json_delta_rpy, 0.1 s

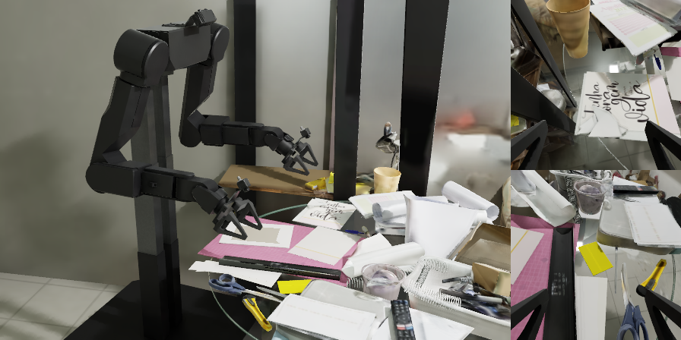R 474 -273 132, 85 -10 -51, -2 -99 16, 99. L 474 263 134, 82 0 -57, 0 -100 -1, 99. Base. Camera 1018 -1552 813, -36 87 -34, 92 38 0

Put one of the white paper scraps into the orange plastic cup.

{"base": {"forward": 5.0, "left": -0.3, "turn_left": 0.0}}
